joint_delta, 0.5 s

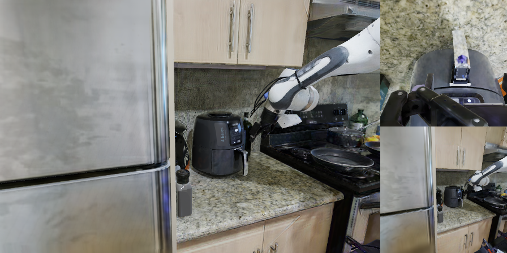R joints 4 -15 -1 -142 10 152 -19, 545 41 235, 39 10 -91, -25 97 0, 88. Camera -158 665 497, 90 -37 -22, -38 -93 0

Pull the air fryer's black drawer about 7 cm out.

R520629501527525601489500
